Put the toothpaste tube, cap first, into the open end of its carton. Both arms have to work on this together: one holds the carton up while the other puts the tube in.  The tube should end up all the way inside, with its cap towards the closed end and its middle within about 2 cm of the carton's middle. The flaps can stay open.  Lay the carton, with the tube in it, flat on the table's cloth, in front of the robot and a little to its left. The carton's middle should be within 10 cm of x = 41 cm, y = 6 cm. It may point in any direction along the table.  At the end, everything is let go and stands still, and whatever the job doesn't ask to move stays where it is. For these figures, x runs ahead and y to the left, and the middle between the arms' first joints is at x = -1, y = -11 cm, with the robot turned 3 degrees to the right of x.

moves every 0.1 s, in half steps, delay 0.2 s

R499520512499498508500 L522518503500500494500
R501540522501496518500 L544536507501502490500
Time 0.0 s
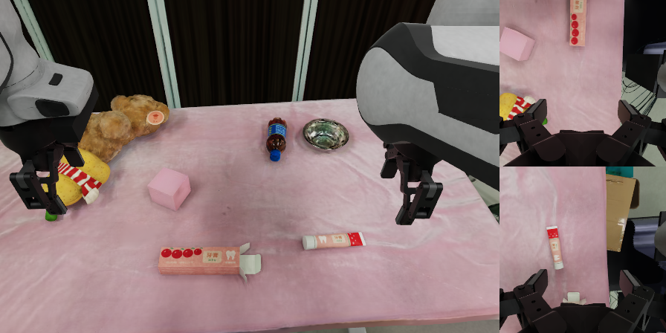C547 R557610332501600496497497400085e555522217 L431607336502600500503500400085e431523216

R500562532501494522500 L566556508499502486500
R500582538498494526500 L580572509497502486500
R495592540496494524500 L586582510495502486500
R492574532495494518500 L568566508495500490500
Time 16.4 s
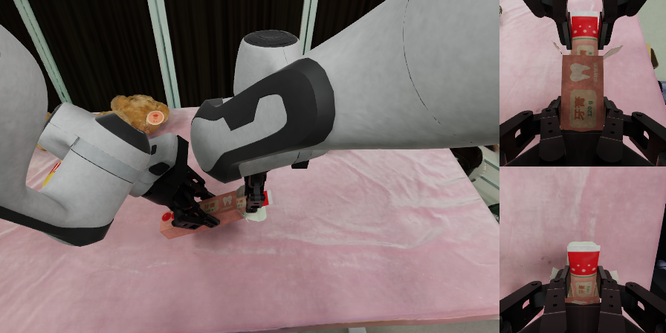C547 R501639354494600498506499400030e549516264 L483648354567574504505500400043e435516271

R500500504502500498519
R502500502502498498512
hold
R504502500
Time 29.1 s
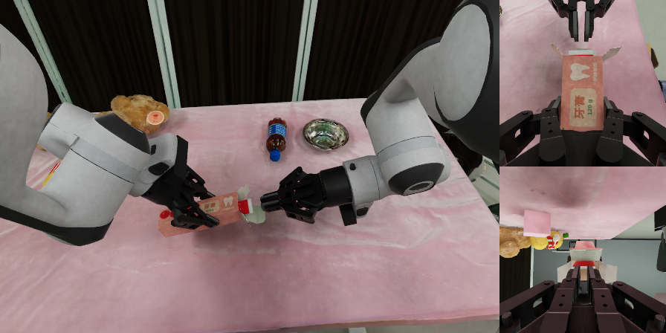C547 R509644356405529494506500400010e556526294 L483648354567574503505500400043e435517271

hold
hold
R498502496
R498502496
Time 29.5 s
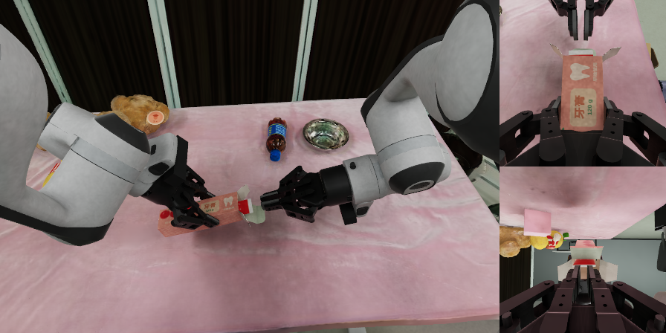C547 R509643356405529494506500400010e556526294 L483648354567574503505500400043e435517271

R498504496
R490508495
R480512495500502504500
R472514496
R468514500
R466510504
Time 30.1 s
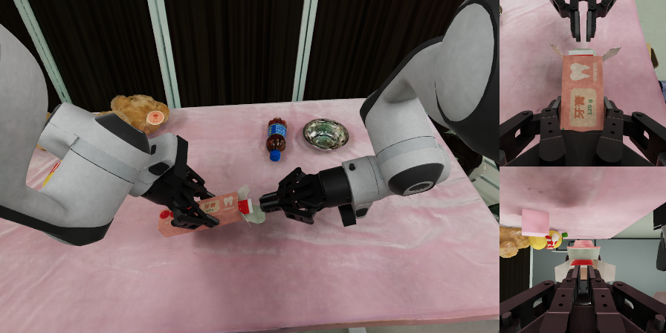C547 R508643355405529493507499400010e556526293 L483648354567574503505500400043e435517271

R463510510
R463508510504506500500
R465508512504506500500
R471506510504506500500 L502498496
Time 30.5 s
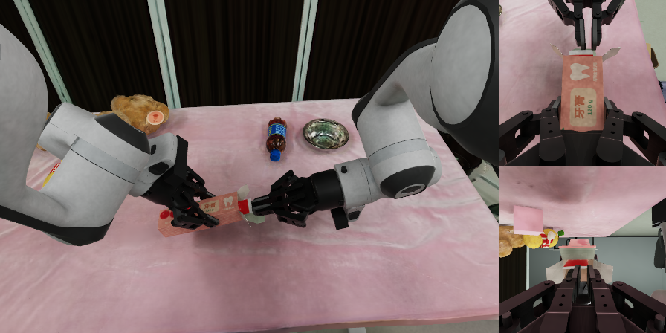C547 R504643353404528492508498400010e555526293 L483648354566575504506500400043e435517271

R469506510504506500500 L504498494
R469508510504506500500 L504498494
R465508508504506500500 L504498494
R469508508 L504498496
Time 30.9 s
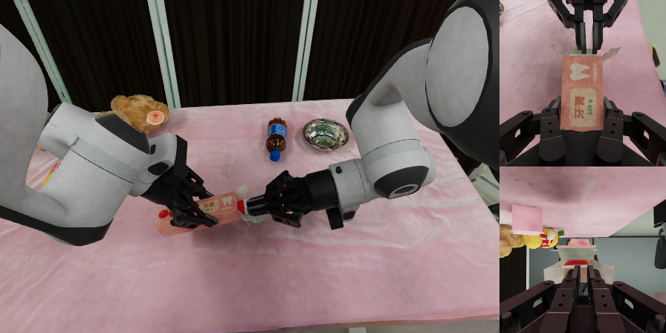C547 R502644353404528492508499400010e554526293 L482648355566575504506500400043e435517271

R469508508 L504496496
R467510508 L504496498
R471508508 L504496498
R475508508 L504496498
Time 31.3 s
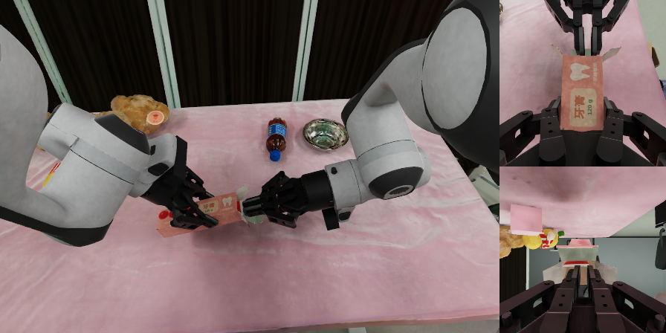C547 R500644353404528492508499400010e553526293 L482648354566575504506500400043e435517271

R477508509 L502496498
R479508509 L502496500
R481508511504504500500
R483508509
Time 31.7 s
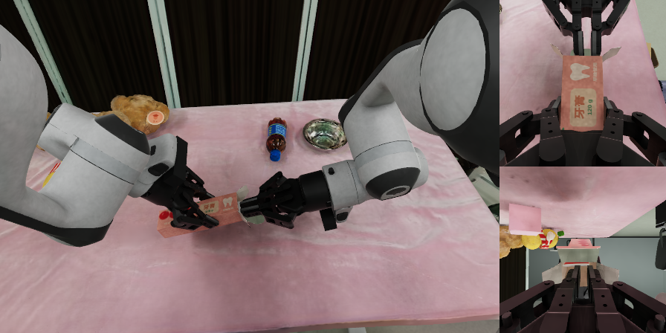C547 R499644353404528492507498400010e553526293 L483648354566575504506500400043e435517271

R486506507 L504496498
R488506507 L506496498
R489506507 L506496498
R489506507 L506496498
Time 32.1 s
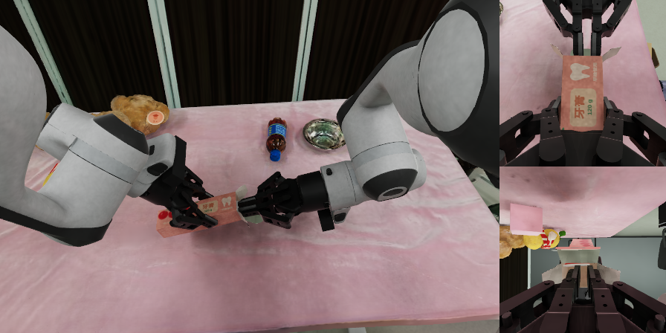C547 R498644353404528493506499400010e552526293 L482648354566575504506500400043e435517271

R491506507 L506496498
R491506507 L506496498
R491504507 L506498498
R494504506 L506498498
R494506506 L506498498
R494506506 L506498496
R494504506 L504498496
R494504506 L504498496
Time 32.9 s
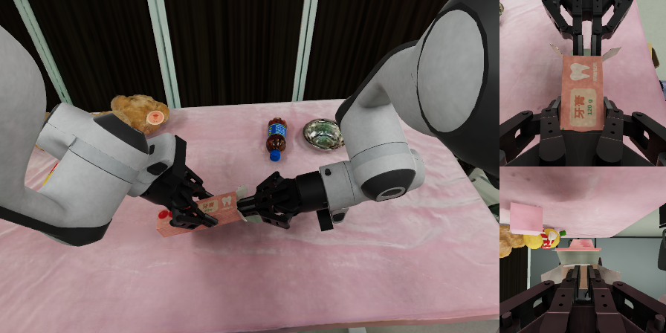C547 R497644354404528494506499400010e552526293 L482648354567575504506500400043e435517271

R496504506 L504498496
R496506506 L504500496
R496506506 L504500496
R496504506 L504500496
R496504506 L504500496
R496504506 L504500496
R496504506 L504500498
R496504506 L502500498
R498504506
R498504506
R498504506
R498504506
R514500507 L492504497
R528494508 L482506497
R550486509 L458524495499500508490
R569478511502502496500 L432544496499500516490
R570478509 L424548497499500518490
R572468505501498488510 L408568502500498524490
R568460498499498482510 L397586507500496530490
